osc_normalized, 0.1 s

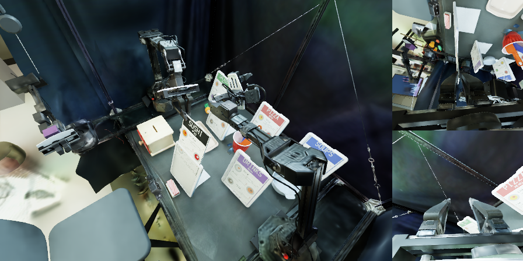R 234 32 366, 99 11 4, 9 -47 -88, 46. L -95 27 349, -18 -60 -78, 96 6 -27, 1. Camera -306 -332 772, 37 53 -77, 82 -58 0

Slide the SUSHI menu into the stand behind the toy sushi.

[0.000, 0.000, 0.000, 0.000, 0.000, 0.000, -0.50, -0.026, -0.002, -0.092, 0.000, 0.000, 0.000, 1.00]
